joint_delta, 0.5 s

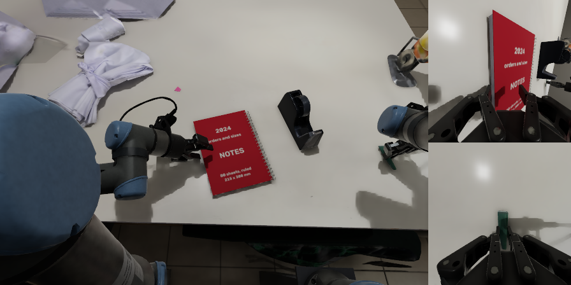R joints -109 -109 -118 -43 90 -29, 430 -601 21, -1 1 -100, 15 -99 -1, 18. L joints -81 -107 -144 -12 46 -12, 421 46 40, 20 -68 -71, 20 -68 71, 60. Camera 87 4 744, 47 1 -88, 2 -100 0

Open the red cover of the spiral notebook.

R567616543343498535482 L485500508506502480501
